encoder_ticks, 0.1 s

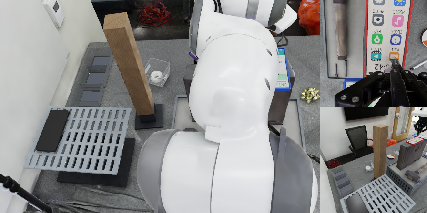R joints 23 11 -33 -97 9 107 75, 615 -63 391, 2 5 -100, 100 3 2, 1. Camera -10 4 1066, 55 21 -81, 13 -98 -16
2310,2172,1676,945,2148,3264,2897,1

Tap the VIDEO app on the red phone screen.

2336,2154,1675,973,2096,3212,2945,0
